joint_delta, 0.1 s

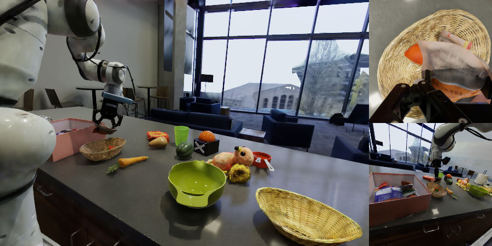R joints 12 21 14 -101 2 101 -33, 484 249 120, -37 -5 -93, -79 54 29, 64. Camera -127 -444 382, 89 39 -23, 41 -91 4

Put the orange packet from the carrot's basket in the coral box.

R498500502499500500500499
